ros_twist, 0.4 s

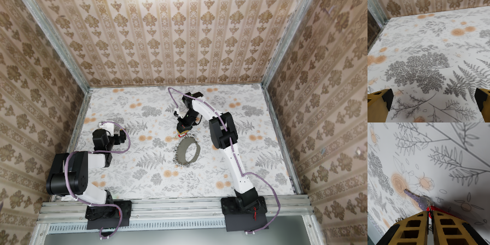R 383 -26 21, -31 46 -83, 44 -70 -56, 5. L 381 332 72, 89 8 -45, 4 -99 -10, 93. Camera -148 -39 973, 53 -1 -85, -3 -100 -1

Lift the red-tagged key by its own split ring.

right_twist: {linear: {x: -0.001, y: 0.000, z: -0.002}, angular: {x: -0.01, y: 0.00, z: 0.00}}
right_gripper: {position: 0.000}
left_twist: {linear: {x: 0.000, y: 0.000, z: 0.000}, angular: {x: 0.00, y: 0.00, z: 0.00}}
left_gripper: {position: 0.093}
